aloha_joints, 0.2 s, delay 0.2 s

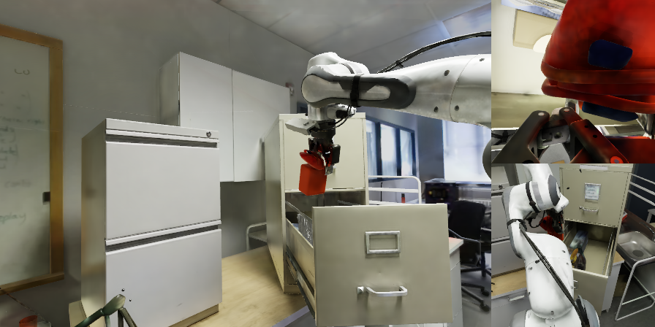R joints -14 -2 8 -71 -16 85 100, 545 -136 530, 24 -30 -92, 90 -29 33, 58. Camera 45 525 531, 82 -57 3, -57 -82 -2
[-0.240, -0.028, 0.140, -1.232, -0.280, 1.477, 1.745, 0.69]

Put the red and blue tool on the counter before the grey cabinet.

[-0.190, 0.004, 0.200, -1.161, -0.283, 1.428, 1.743, 0.21]
